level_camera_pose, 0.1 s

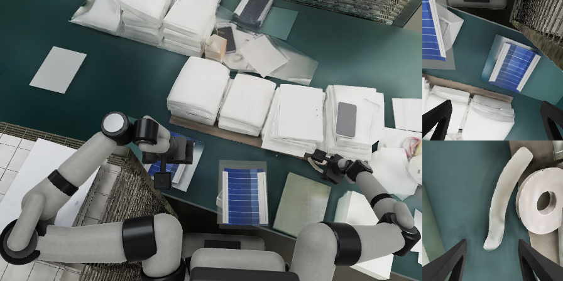R 465 1193 354, -17 98 11, 52 0 85, 51. L -117 823 286, 5 100 1, -100 4 3, 89. Camera 1212, 0 92 39, 100 0 0
R616798339483598511552500585051 L471706321505600501400504503089

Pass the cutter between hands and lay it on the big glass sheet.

R616799339483598511552499585052
